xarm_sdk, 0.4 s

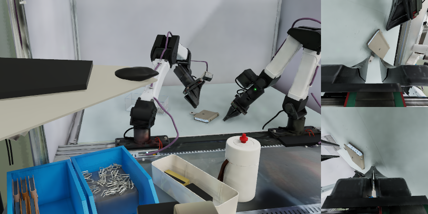R 189 -88 12, 36 53 -77, -43 -63 -64, 0. L 289 23 51, -51 -52 -69, -80 -2 61, 33. Camera -1033 393 534, 93 -14 -35, -15 -99 0
right.set_servo_cartesian([189.1, -87.8, 11.8, -140.1, 0.2, -34.3])
right.set_gripper_position(0)
left.set_servo_cartesian([289.0, 22.7, 50.5, 138.6, -23.7, -69.3])
left.set_gripper_position(341)

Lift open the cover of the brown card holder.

right.set_servo_cartesian([204.0, -80.5, 29.7, -136.0, 0.5, -38.3])
left.set_servo_cartesian([294.1, 6.2, 43.7, 129.4, -9.1, -51.5])
left.set_gripper_position(236)
